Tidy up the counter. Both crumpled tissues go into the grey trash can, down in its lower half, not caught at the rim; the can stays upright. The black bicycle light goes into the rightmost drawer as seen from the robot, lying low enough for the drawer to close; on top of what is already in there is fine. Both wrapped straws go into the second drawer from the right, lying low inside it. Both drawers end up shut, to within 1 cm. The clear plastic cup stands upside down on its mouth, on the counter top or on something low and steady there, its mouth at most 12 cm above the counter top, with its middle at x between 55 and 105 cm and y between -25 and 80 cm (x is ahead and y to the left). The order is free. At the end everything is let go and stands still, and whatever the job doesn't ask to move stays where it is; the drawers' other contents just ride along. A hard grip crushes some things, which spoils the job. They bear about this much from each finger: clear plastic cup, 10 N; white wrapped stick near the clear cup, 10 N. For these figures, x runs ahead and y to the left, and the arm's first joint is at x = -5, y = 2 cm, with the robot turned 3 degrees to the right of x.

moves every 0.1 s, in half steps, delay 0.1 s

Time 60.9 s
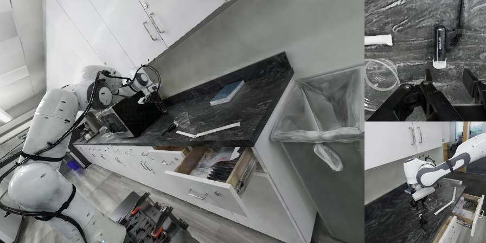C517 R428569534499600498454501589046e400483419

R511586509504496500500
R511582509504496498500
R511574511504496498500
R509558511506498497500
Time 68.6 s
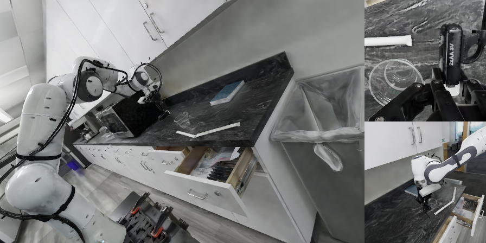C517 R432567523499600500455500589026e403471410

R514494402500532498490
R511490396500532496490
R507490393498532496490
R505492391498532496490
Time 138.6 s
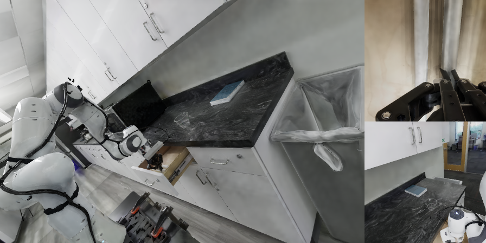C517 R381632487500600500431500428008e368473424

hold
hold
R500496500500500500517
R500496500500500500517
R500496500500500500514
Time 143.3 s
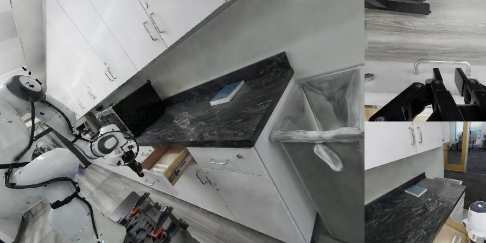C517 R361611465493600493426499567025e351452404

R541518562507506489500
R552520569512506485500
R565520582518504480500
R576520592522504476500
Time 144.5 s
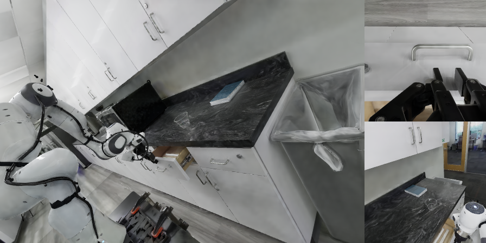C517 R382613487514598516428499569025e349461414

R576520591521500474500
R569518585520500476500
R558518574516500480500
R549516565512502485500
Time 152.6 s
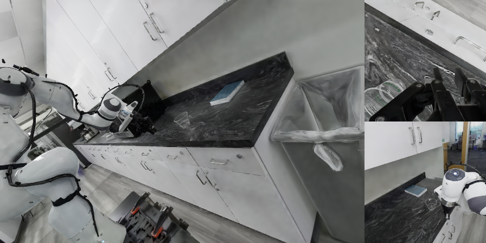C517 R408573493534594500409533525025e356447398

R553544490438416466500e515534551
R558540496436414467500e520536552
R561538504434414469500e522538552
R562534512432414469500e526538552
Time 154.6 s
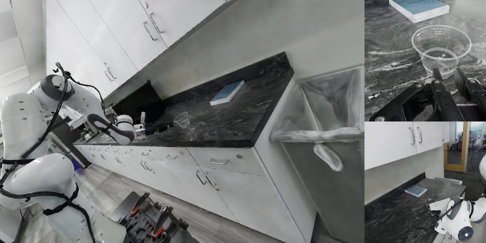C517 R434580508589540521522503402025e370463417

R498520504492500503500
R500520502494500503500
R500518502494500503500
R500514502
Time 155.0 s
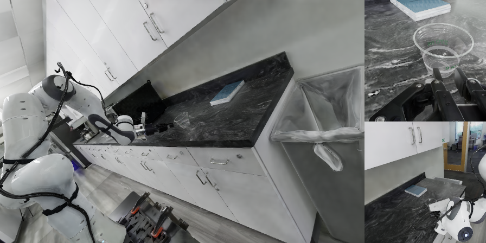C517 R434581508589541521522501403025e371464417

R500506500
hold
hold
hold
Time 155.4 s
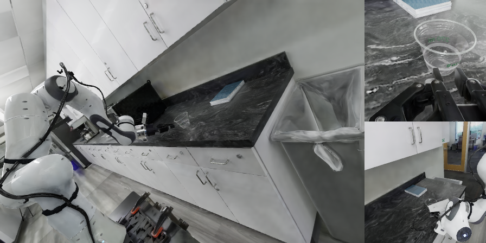C517 R434582508589542520523499403025e372465418

R514506503500502502540
R529512507500502502540
R541520510500502502540
R546526513500500502540
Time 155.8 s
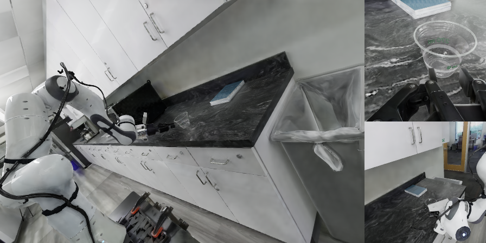C517 R436582509589542519522499402041e373465418

R544528515500498502540
R540528520500496502532
R536524520502496502523
R532522521502496502513
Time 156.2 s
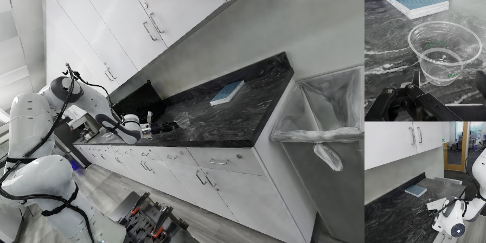C517 R443585509589542517520499402079e376468420

R530520519
R528520519502494502500
R528518517500494502500
R530518517500494502500
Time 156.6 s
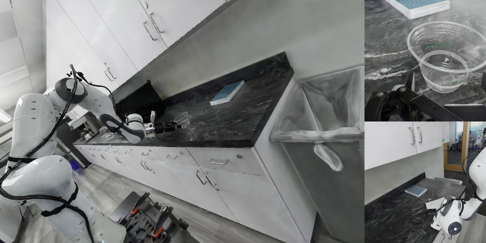C517 R447588510589542517519499402087e378471422

R528518517500494502500
R526516515502494502500
R522516516502494502500
R519514512502494502500
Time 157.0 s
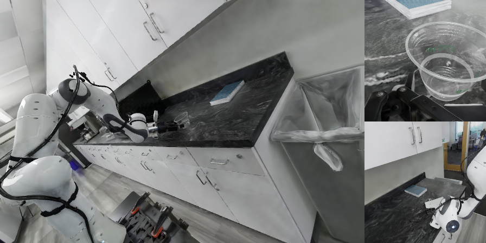C517 R451589511589542517519499402087e379473423

R517514510502494502500
R519514510502494502500
R515512508502494502500
R509508509502494502500
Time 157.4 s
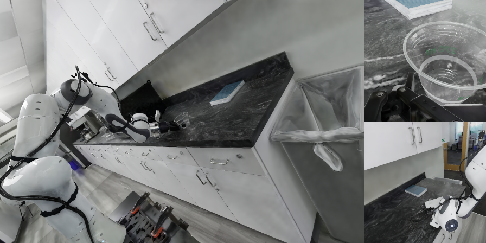C517 R453591511589542517520499402087e380474423

R505506510502494502500
R501504510502494502500
R501504510502494502500
R501504508502496502500
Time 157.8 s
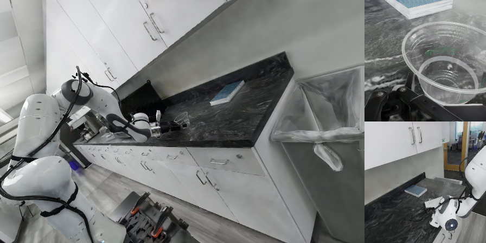C517 R454591512589542518520499402087e381475423

R503504506
R500502504
hold
hold
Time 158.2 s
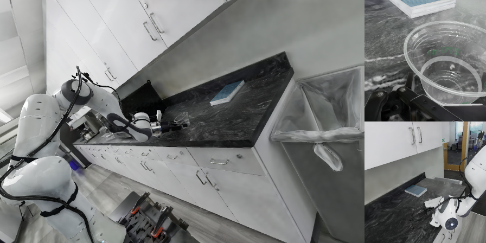C517 R455592512589542519522499402087e381475423

hold
hold
R498500500502500500493
R500500500500500500493
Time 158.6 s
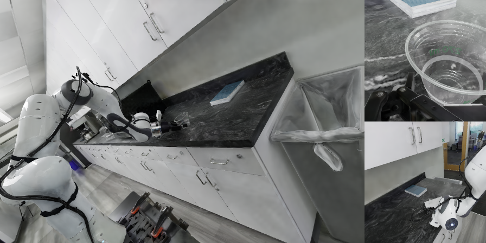C517 R454592513589542519522500402087e381475424

R500500498500500500495
hold
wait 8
R500450498
R500402498
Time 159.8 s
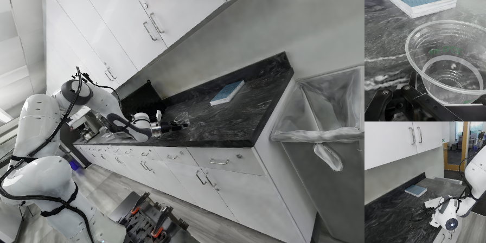C517 R454592513589542520522500402081e380474423

R500374498
R497364490
R494404479494502505500
R493446473492502505500
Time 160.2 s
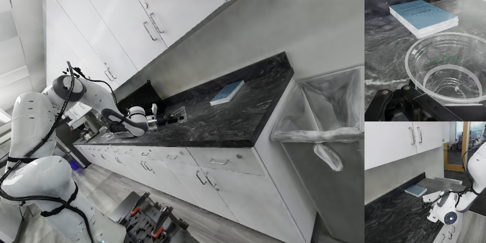C517 R455576516589540522523502403081e379469419

R495480472492502505500
R495498474492502505500
R498500478492502505500
R498498482494502505500
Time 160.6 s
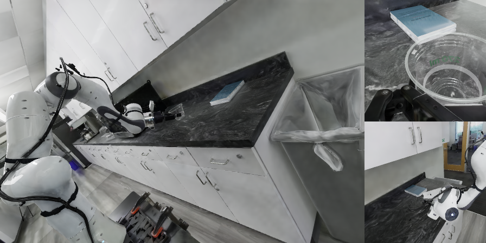C517 R454573515589540522523502403081e379465416

R499494486494502503500
R501492490
R499494494
hold
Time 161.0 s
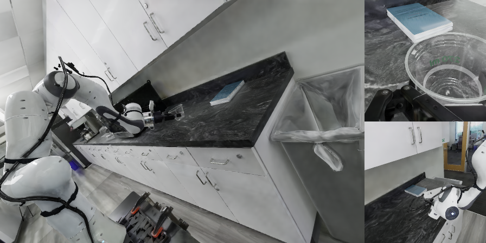C517 R454572513589542520522500402081e379464416

hold
hold
R498504502
hold
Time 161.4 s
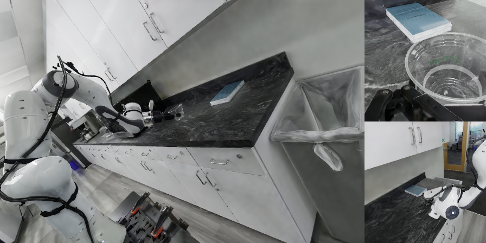C517 R454572512588542520522499402081e379463415

hold
hold
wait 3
R489500513517506504500
R474502525533510507500
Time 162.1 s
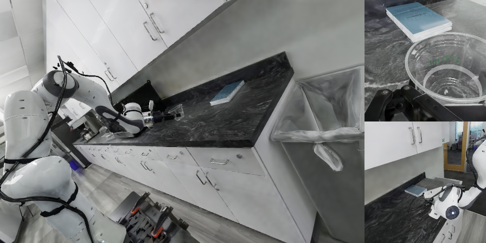C517 R454572512588543520522500402081e379463415

R460502536545514511500
R451502545554516512500
R445502554554516512500
R442504558554516512500
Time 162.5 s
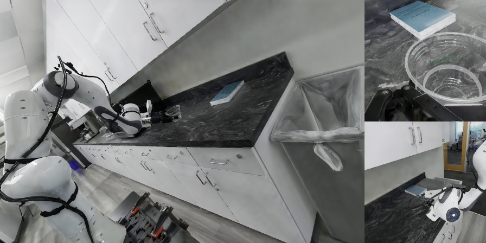C517 R448572516587544523516520403081e378463415

R440506561551514511500
R438510561551514511500
R440512561549514511500
R440510561547514509500
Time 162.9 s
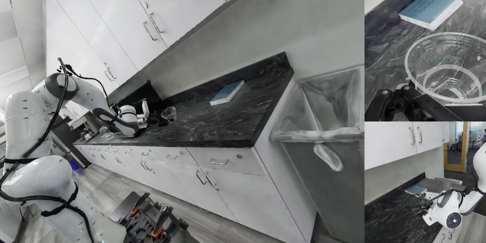C517 R438572523585545529507543410081e376464417

R442510562547512509500
R442508562545512507500
R442508562545512507500
R442508564545512505500
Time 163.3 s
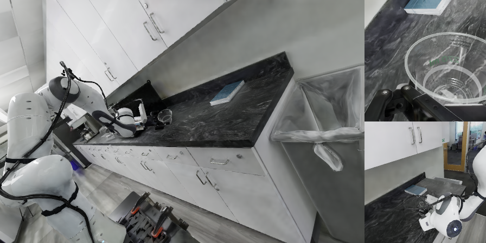C517 R429574531583545533499561421081e373467419

R442508564547510505500
R441508567547510505500
R441506567549508503500
R441504569551508503500
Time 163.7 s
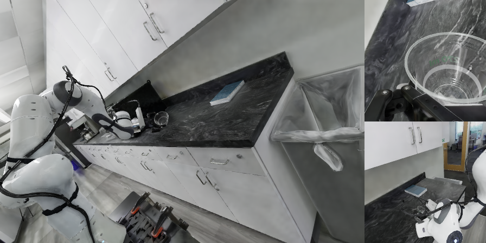C517 R419575538582543538490575435081e370470422

R441504569551506503500
R441506569553506504500
R441506569555506504500
R441506569557506504500
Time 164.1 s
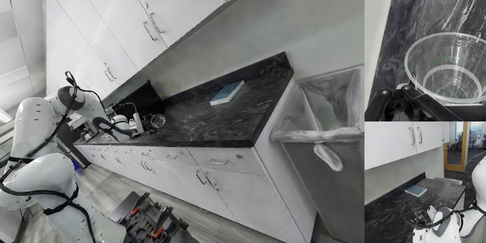C517 R410575546581538544484587454081e367475426

R441504569559506506500
R439504567561506506500
R442502564561504506500
R446502560561504508500
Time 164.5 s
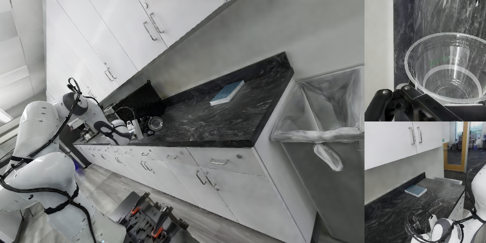C517 R401576553581531550477595479081e363480429

R453500551563504507500
R458498545563504507500
R466496536563502507500
R471496527563502509500
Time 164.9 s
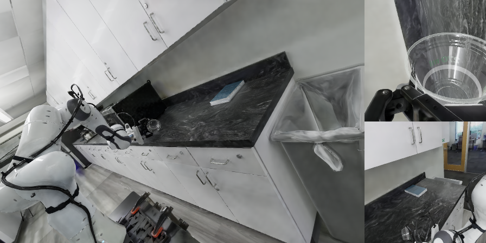C517 R395576558581522554470595506081e359486431

R479496514561502510500
R486494505561502510500
R494496497561500510500
R497496490563500509500
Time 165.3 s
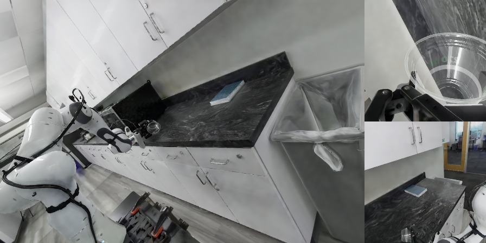C517 R393576559582513556463587533081e357490433

R500500482561498510500
R500502478561496510500
R498504478561494510500
R498504478560494512500
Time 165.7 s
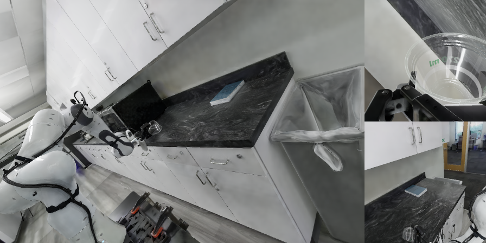C517 R394578556583504556458571557081e356492433

R498502478560492512500
R498500478560490514500
R498500480560490514500
R498502480558488516500
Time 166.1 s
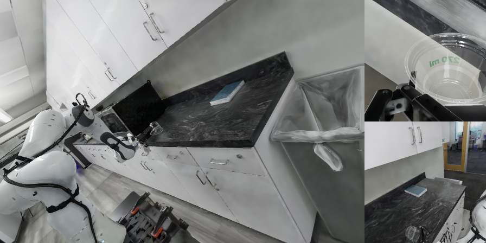C517 R396579551583496556452548574081e356494434

R495500488543490509500
R495500490539488508500
R495500490535490508500
R497502490537488508500
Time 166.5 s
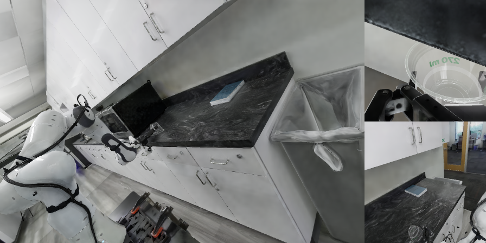C517 R397580549583492556448527581081e356495434

R499502490537488512500
R501502490540488514500
R501500490538488514500
R499498494527490507500
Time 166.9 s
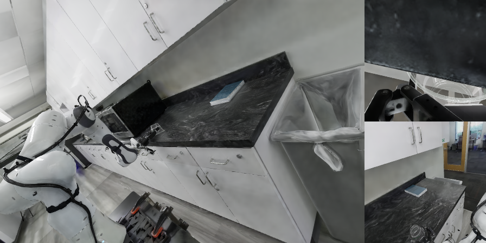C517 R398581547582490556445509583081e356495434

R496496498518492502500
R492494501512492499500
R490494503508494497500
R490494503508494495500
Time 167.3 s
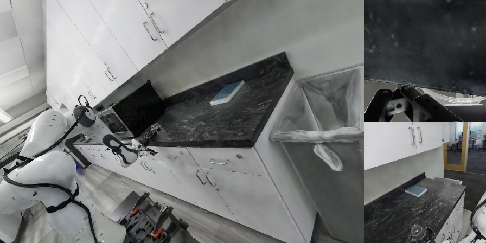C517 R399582546582489556444501583081e357495434

R490494503506494495500
R492496503506494495500
R492500501504496498500
R494500501
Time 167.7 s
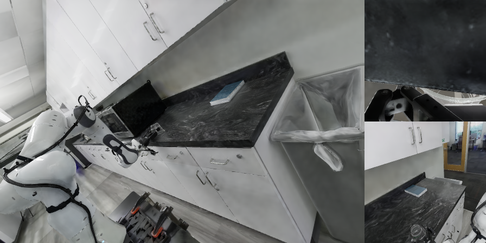C517 R399581546581487558442500581081e357495434

hold
hold
R498498500500500498506
R498500500500500498506
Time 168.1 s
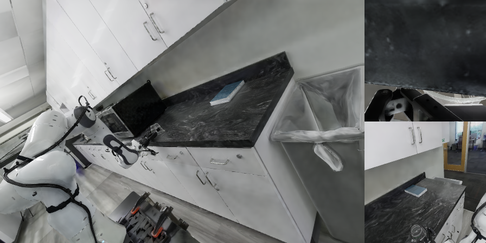C517 R398581546580486558441500581082e357496434

R500500502500500500505
hold
hold
hold
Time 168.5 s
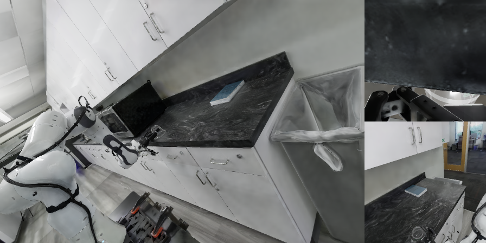C517 R398581546580486558441500581087e356495434

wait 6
R494488499
R489474495
R472452481
R456432466
R438412444
R424398426e493388454
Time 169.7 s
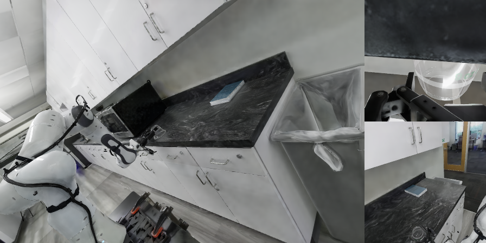C517 R394576546579485559440499580087e355492433

R442420432494504501500e500406460
R470446445492504501500
R498472460492504499500
R513488468492504499500
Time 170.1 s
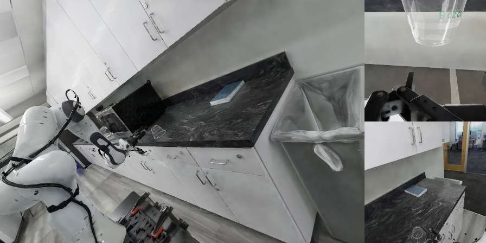C517 R384566541579485559440497580087e353483429

R513494474494504499500
R510492479494504499500
R504490483
R501490490
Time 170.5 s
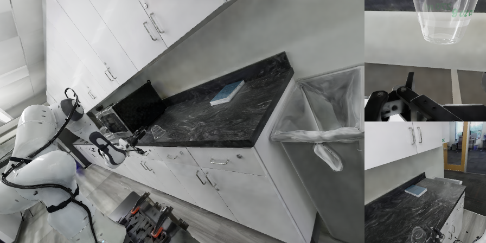C517 R386566538580485559441499580087e354481429

R499492494
R500498496
hold
R500504500
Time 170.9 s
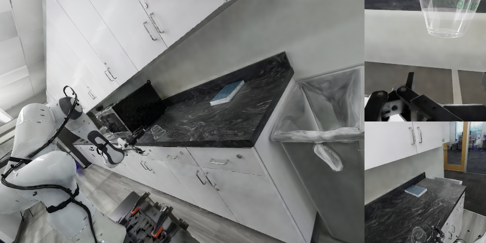C517 R386564537580486558441501581087e354479428

R500504502
R500504504
R500502504
R500502504
R500502504
R500502504
R500502504
R500502504
R500502504
R500502504
R500504502
R500504502
R500504502
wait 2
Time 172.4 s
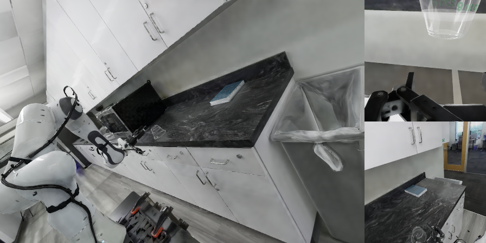C517 R386565537580486558441500581087e354479428

hold
hold
hold
hold
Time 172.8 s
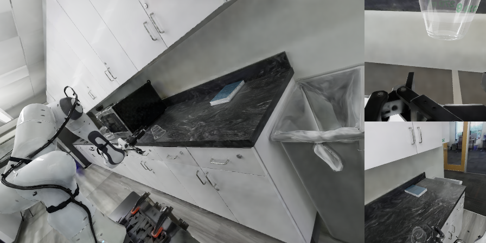C517 R386565537580486558441500581087e354480428

done
